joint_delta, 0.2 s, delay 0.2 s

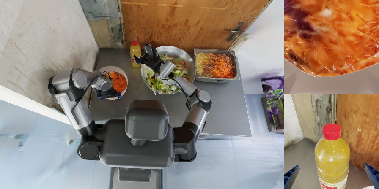R joints -67 -44 51 -88 139 -32 121, 616 17 244, 73 57 -37, 62 -79 0, 100. L joints 43 167 26 -119 -46 -28 -134, 304 219 94, -3 0 -100, 9 -100 -1, 101. Camera -41 -11 1164, 34 0 -94, 5 -100 1

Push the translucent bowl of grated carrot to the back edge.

R500500500500500500500501 L526500522565477499495500
